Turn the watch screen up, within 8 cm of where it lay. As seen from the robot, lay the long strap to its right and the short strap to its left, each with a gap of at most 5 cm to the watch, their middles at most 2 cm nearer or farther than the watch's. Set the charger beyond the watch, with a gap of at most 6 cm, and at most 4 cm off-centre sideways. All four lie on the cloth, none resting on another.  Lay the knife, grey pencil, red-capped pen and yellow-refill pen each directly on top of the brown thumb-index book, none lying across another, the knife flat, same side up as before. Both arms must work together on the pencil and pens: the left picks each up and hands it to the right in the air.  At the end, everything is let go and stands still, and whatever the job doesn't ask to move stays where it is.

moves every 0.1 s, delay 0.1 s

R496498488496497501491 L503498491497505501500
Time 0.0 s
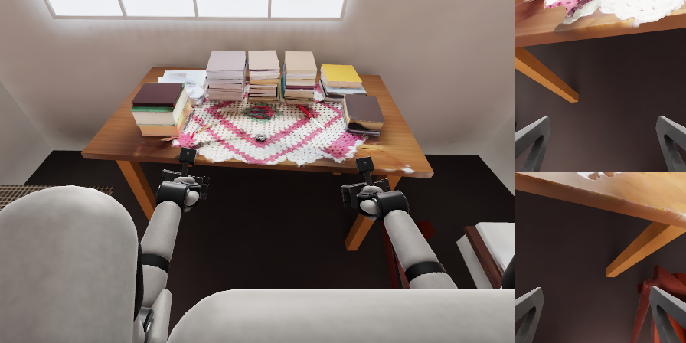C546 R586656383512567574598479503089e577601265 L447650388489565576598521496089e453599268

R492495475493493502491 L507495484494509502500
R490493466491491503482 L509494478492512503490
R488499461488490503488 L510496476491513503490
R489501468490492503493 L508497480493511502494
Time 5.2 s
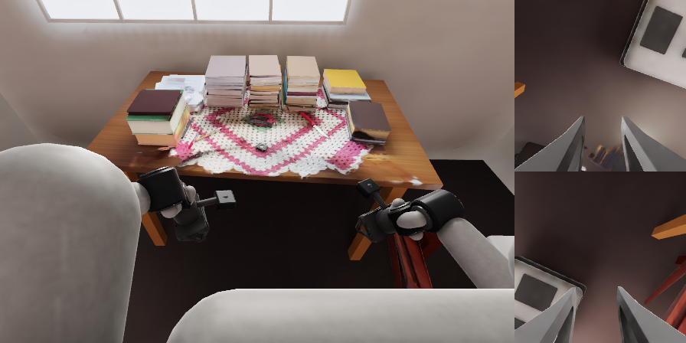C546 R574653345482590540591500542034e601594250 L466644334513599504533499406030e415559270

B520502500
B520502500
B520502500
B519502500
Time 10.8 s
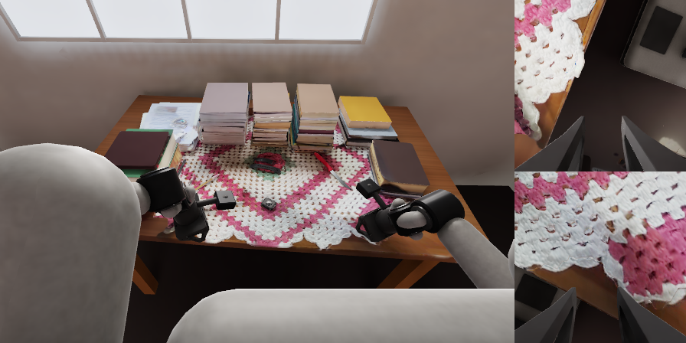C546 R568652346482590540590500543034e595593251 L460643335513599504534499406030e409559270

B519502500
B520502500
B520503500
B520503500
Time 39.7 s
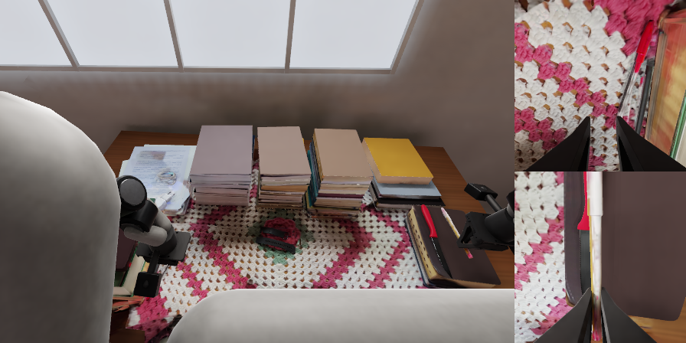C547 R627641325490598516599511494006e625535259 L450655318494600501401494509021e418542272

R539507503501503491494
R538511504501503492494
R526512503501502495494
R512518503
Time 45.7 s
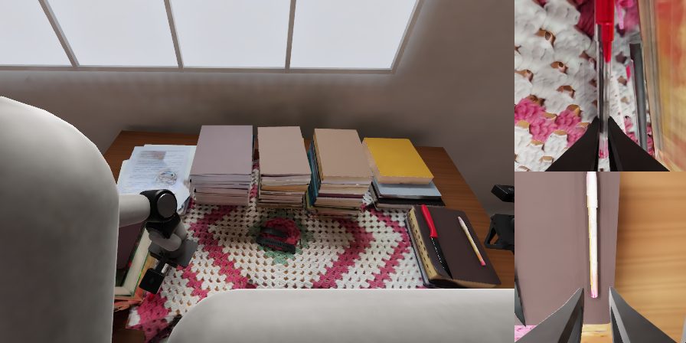C547 R643643325502599517599499489021e625537260 L444671326472596507409472529007e425557281

L496502505502499501494
L496502504
L495502504
L495502504
L495502504
L495502504
L495502504
L495502504
L495502504
L494502504
L495502504
L495502504
L495502504
L495502504
R485499499500499504500 L499488503
R470499499500497507500 L504473501
R475499500500497505500 L504475501
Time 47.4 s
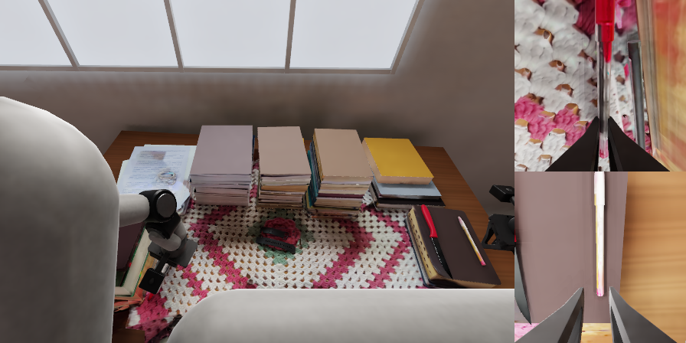C547 R637643324498599516600504491021e625537260 L445667326471596508409470528007e425555280

R476497501500498505500 L512479501501498497494
R470497500499497507500 L521482497499496493494
R462498500499496509500 L527478498499495491494
R475499500499498506500 L517484502501497495494
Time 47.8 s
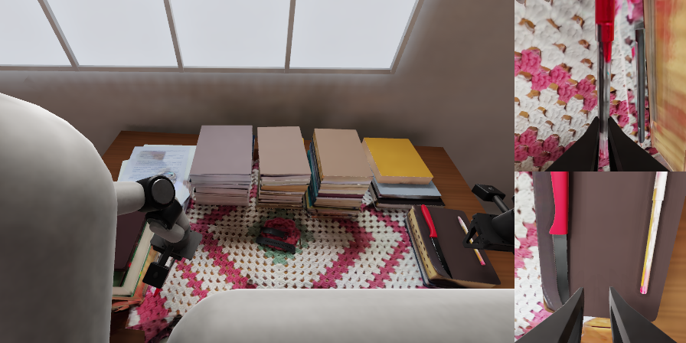C547 R626642325489598516599512495021e625536260 L453659326479598506406478525007e423550279

R473499499499498506500 L516489504501496494494
R467499499499497507500 L521492503501494491494
R459499499499496509500 L529491504501494488494
R474500499500497506500 L522493503500496491494
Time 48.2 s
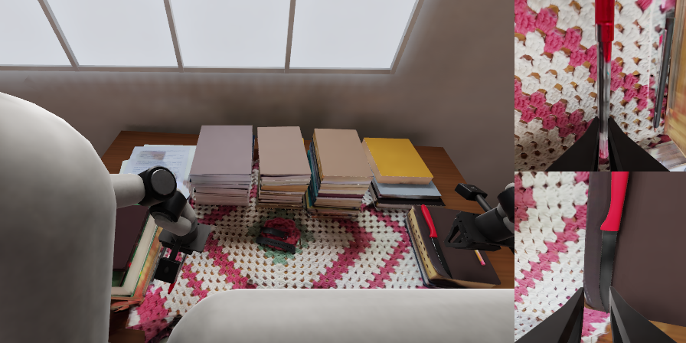C547 R613642325479597515598521498021e625536260 L461655327489599507403488519007e422548278

R473499499499497506500 L519495503500496491494
R468499500499497508500 L524495502500495489494
R459498500499496510500 L529494503500494488494
R471499499500497507500 L520496502500495492494
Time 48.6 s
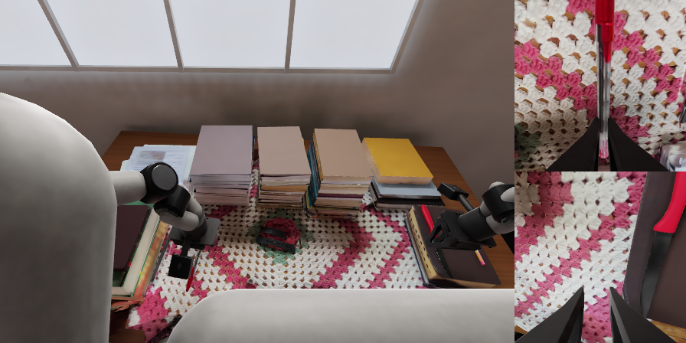C547 R602642324470595513596530502021e625538260 L469653328502600506401501513007e422548278

R471499499499497507500 L520496502500495491494
R467499500499497508500 L525495502500495489494
R458498500499496510500 L529494503500494487494
R471498500500497507500 L520496503500496491494
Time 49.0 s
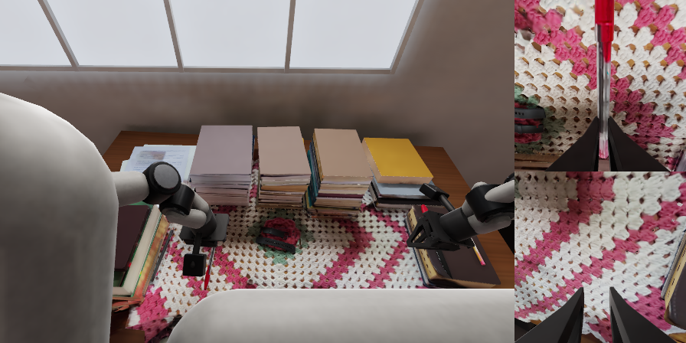C547 R589641324461591511592539505021e625541261 L477651329514599507401514507007e422549278

R472499499499497506500 L521496502500496491494
R467499499499497507500 L525494503500494489494
R458498499499496510500 L530493503500494487494
R471499499499497507500 L520496502500496491494
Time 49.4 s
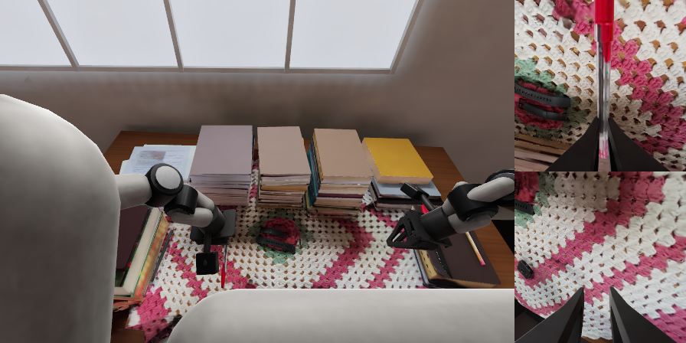C547 R576640324451587508587548509021e624546262 L486649330527596508404527500007e422551278

R472499499499497506505 L521496502500496491494
R466499498499497508505 L526494503500494489494
R458498498499496510500 L531492504500494487494
R471499498499497507500 L523495502500496491494
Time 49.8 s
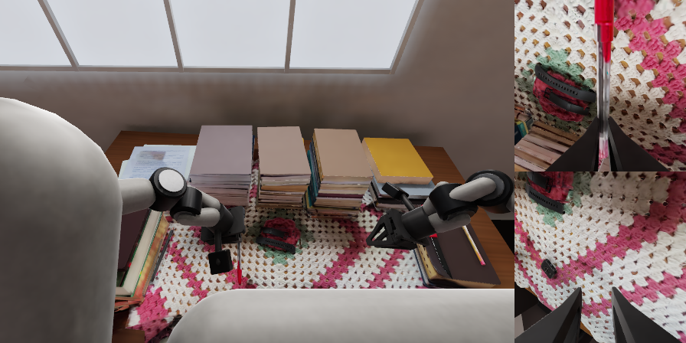C547 R565640324443582506582556512024e623551263 L494648330538592510408539495007e422553277

R472499498499497506500 L522495502500496491494
R467499498499497507500 L526494503500495489494
R459498498499496509500 L531493504499494487494
R471499499499497507500e494510508 L523495502499496491494
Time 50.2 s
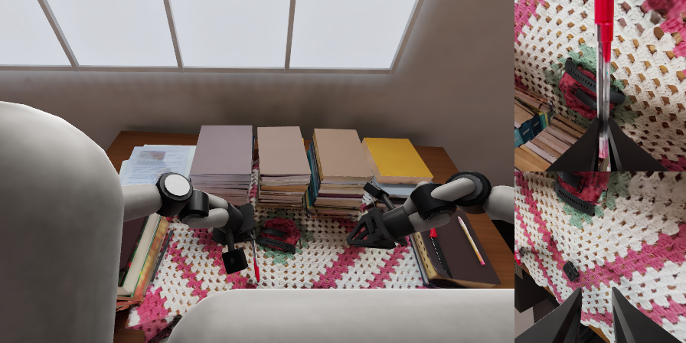C547 R553639324436577503576563515024e621557265 L503646331549586513414550489007e423557277

R472499499499497506500e493510509 L522494503500496491494
R471498503500497507500 L525493504500495489494
R469496505501497507500 L527493503500495488494
R474500501500498506500 L524494501500496490494
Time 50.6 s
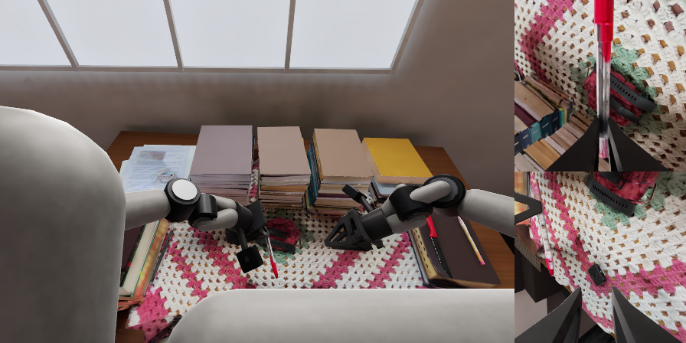C547 R540638323428570499569571517024e618562268 L511644332558580515422560485007e424560278

R480501501500498504500 L518495502500496493494
R484502500499498503500 L516495503500496494494
R487502499499498502500 L514495503500497494494
R491502499500499502500 L512496502500498495494
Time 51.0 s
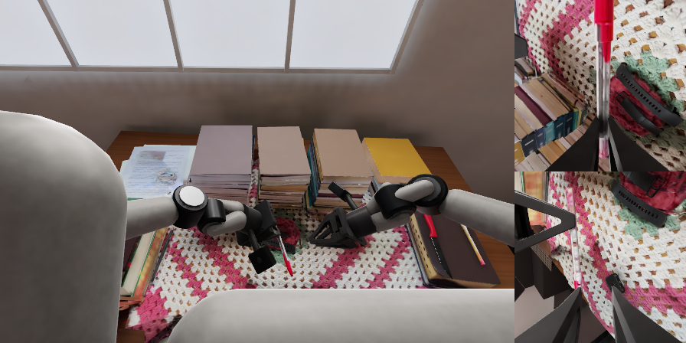C547 R533637323425566497564574518024e616566270 L517643332564575518427566482007e425564277

R493502499e497500504 L509496503500498496494
R493502500500499501500e497499505 L508497503500498497494
R492501501 L508497503500498497494
R493499504501499502500 L508497503500498496494
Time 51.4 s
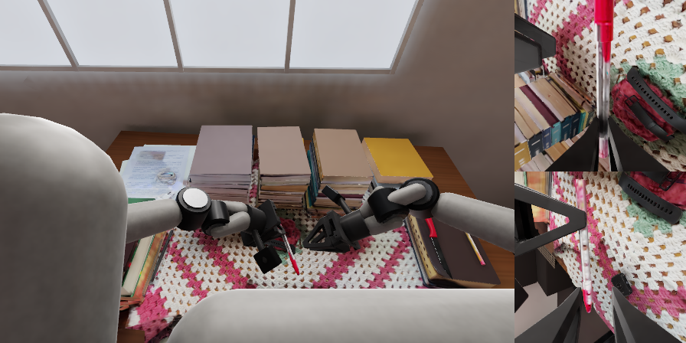C547 R530638322424564495563576518024e615567271 L519643333566573519429568481007e425565278

R494500502 L508496503500498496494
R498502501 L505498503
R500502501 L503499502
R501502501 L501499502
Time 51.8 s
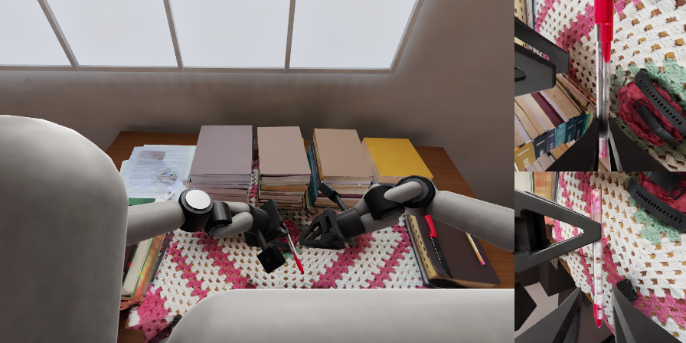C547 R528637322423563495562577519024e614568272 L521642333567571519431570481007e426566278

R501502501 L501499503
R501502501 L501499503
R501502500 L501499502
R501502500
hold
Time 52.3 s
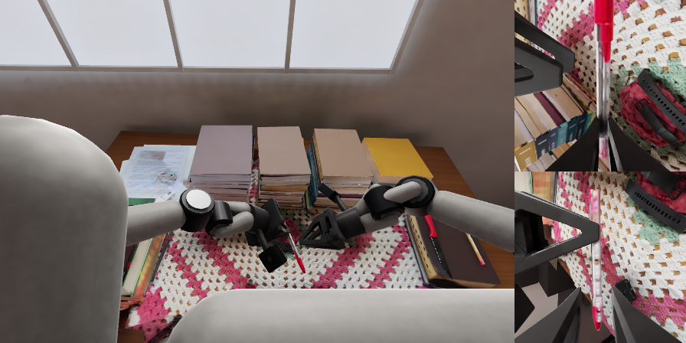C547 R528638322423564496562576519024e614569272 L521642333568571520432571480007e426566278

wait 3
R496504500
R492507500
R490507499
R491507498
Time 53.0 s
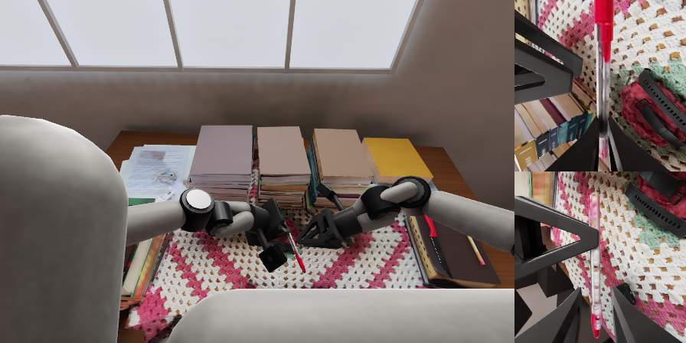C547 R526639323423563496561576520024e613570273 L521642333568570520432571480007e426566278

R495507498
R496506499
R495506499
R494507499e497500504
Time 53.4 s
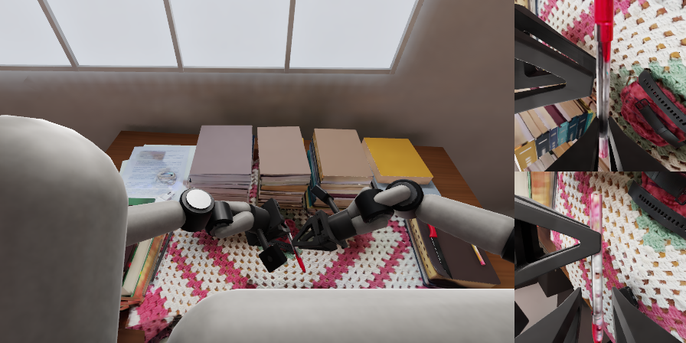C547 R524641323423563495561576519024e611572273 L521642333568570520432571480007e426566278

R494506499e497499505
R497503499500500500475
R499498504501501501475
R500499503500501500487
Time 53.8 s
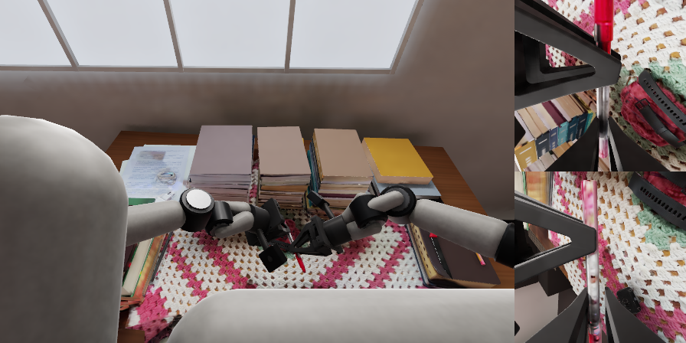C547 R522643321422563494561577518008e611573274 L521642333568570520432571480007e426566278

R501501502500501500493
R502500503500501500493
R502500502500501500493
R502501502
R501500502
R501500502
R501500502
R501500502
R501500502
R501500502
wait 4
L500500500500500500518
L500500499500500500518
L500500499500500500515
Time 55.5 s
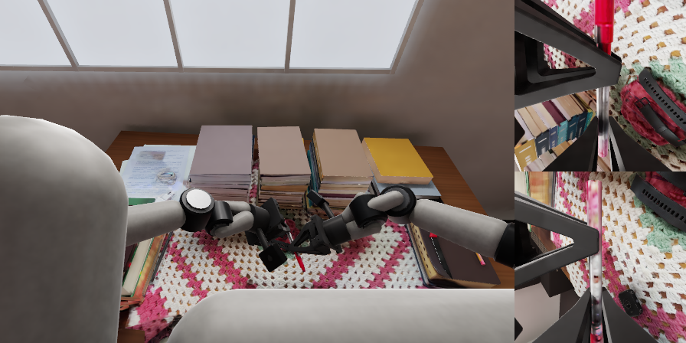C547 R523643323423563497562577517008e610573274 L521642334568570520432571480021e426566278

R496498493
R496499494
R498499495
R498499496
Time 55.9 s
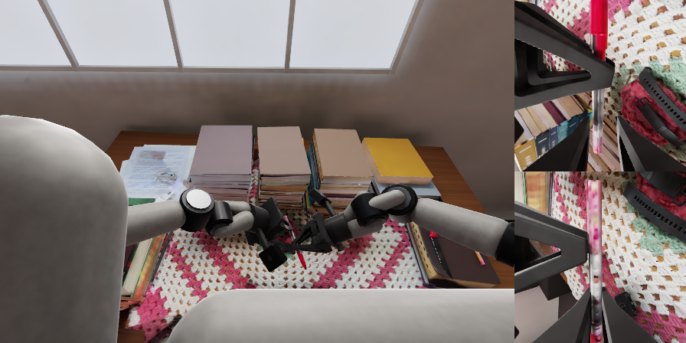C547 R523643323423563496562577518008e611572274 L521642334568570520432571480023e425565277

R511492497500499499493 L490490498
R525486499500500498493 L479481495500500501500
R523488502 L481484496
R526494504501502496493 L479495498500502506500
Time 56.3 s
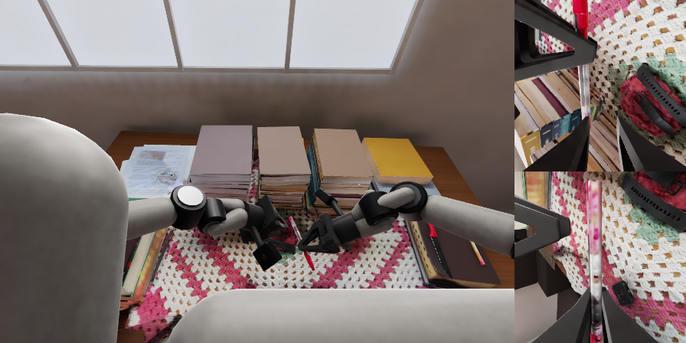C547 R530641322425565496564575518008e614567272 L515637333567571521432570480023e423561276

R530495504501503494493 L476500496499503509500
R539495506501504492493 L470500497498503512500
R529497507501503495493 L477501499499502509500
R528498506501503494493 L482503498499503508500
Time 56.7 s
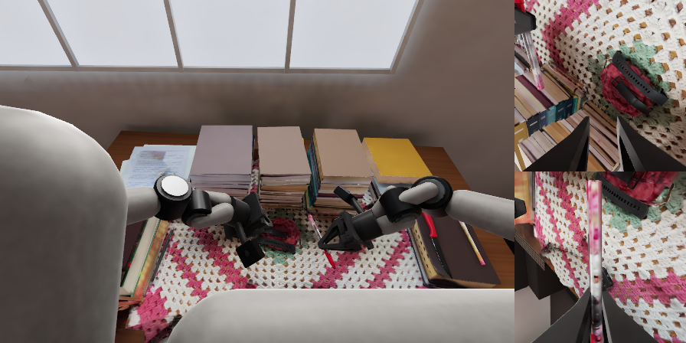C547 R542640323430571498570569516008e618560270 L507636333559578519424562482023e421555275

R532499505501504493493 L480507497499504511500
R540499506502504491493 L475508499499504513500
R529499506502503494493 L480505501499502509500
R528498506502503494493 L480507501499502510500
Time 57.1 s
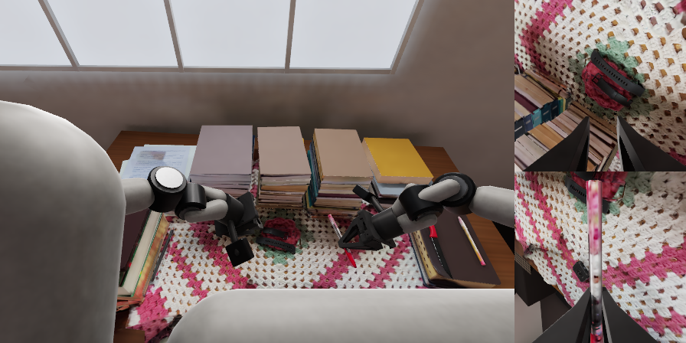C547 R554640323437577501577563513008e620554268 L501638332551585515416553484023e420552275

R532499506502504492493 L478509500499503512500
R540499507502504490493 L475509501499503513500
R530498507502503493493 L482507500499502509500
R530499507502503494492 L483507500499503509496
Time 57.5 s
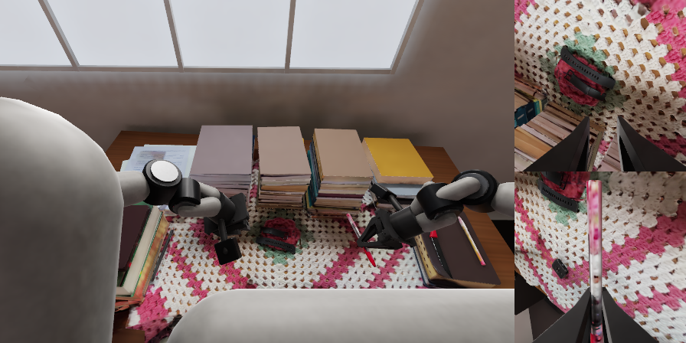C547 R565640324445583504583555511008e622548266 L492641332538592512409539487022e420549276

R535500506502504492493 L479509499499503511500
R543500507502505490493 L476509501499503513500
R531499507502503492493 L484506500499503509500
R532500507502503492492 L484506501500503509500
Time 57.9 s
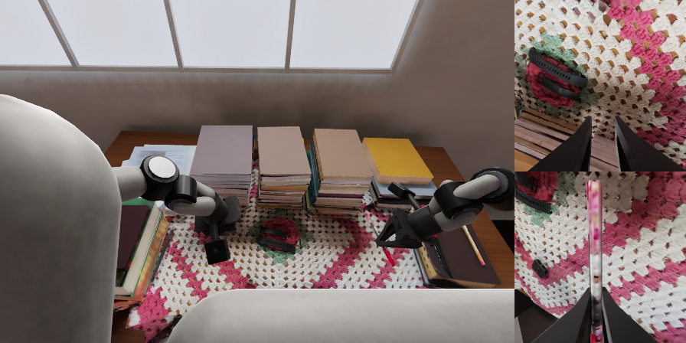C547 R577641325453588507588547508008e623544264 L486643333527596509405528489019e421548277

R535500507502504492493 L481507500499504511500
R545500507502505490493 L476509500499504513500
R533499507502503492493 L483506501500502509500
R531499507502503492493 L484506501499503509500
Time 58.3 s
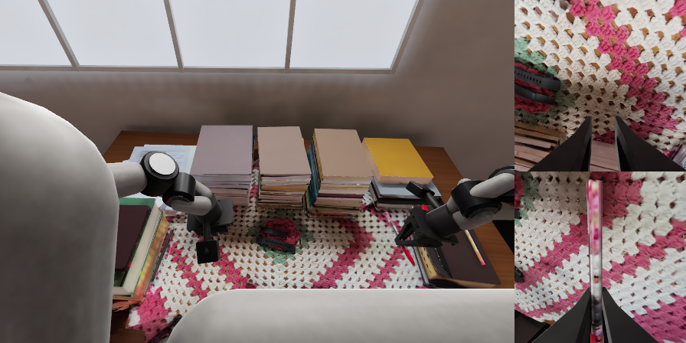C547 R589641326462592510592538504008e623541263 L479646333515599508401515493019e421548278

R535499507502504491493 L481507500499503511500
R544499507502504489493 L477508502499504513500
R534498507502503492492 L484506500499503509500
R531499506502503493493 L484506501500503509500
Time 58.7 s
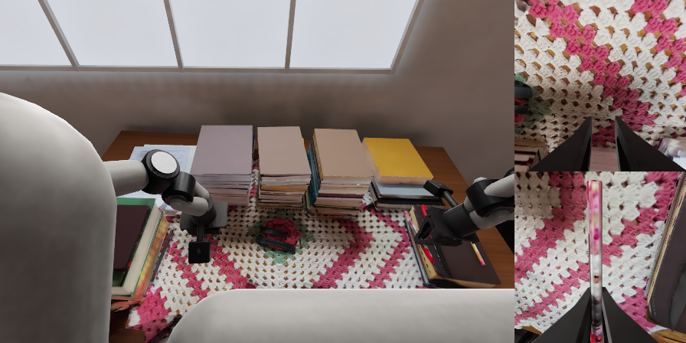C547 R601642327472595512596528501008e624539262 L472648333502600506400502496019e422548279

R535500506502503492492 L480506500499503511500
R544499506502504490492 L476508501499503513500
R532499505501503493492 L484505501499503509500
R531499505501503493492 L484505501499503509500
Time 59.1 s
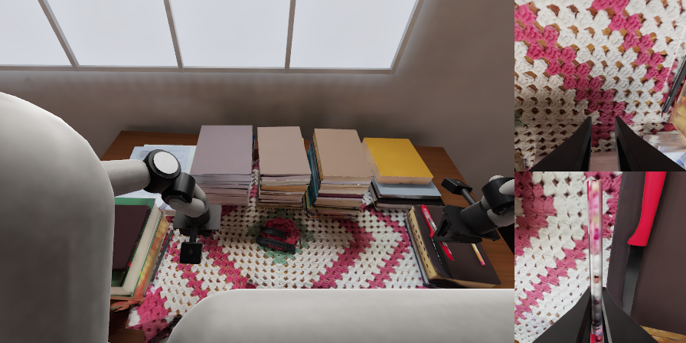C547 R613641329482597515598519497008e624538262 L465650334489599505401489500019e423548281

R535500506502504491493 L480507501499504512500
R542501505502504490493 L475508501499504514500
R527501503501503494493 L485505500499503509500
R527505504501503494493 L483505501500503509495
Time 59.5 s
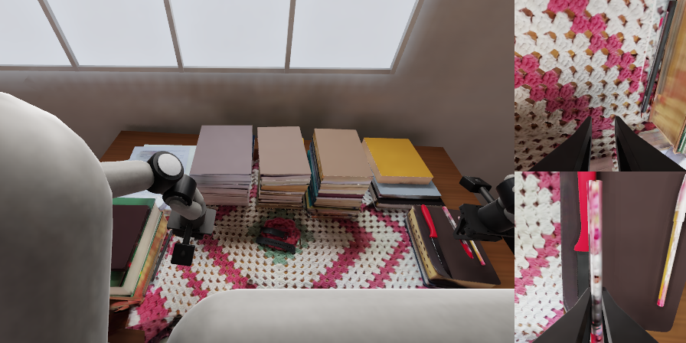C547 R627642330493598516599508492008e624539262 L458653334476597504403476504019e425549282

R531509506501503493493 L475507502500504513495
R532511505501503493493 L473508500499503514500
R517519505500502496493 L476508501499503513500
R505527507 L476509502499504513500
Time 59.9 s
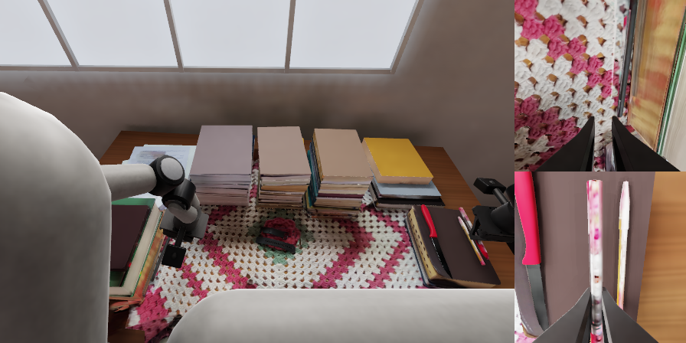C547 R637645332502598517599500489008e623543264 L449655335461592506409460508014e426551284

R498525506e495518510 L483506500499503509500
R497518502e496510507 L494503497499502503500
R499508505
R501501510
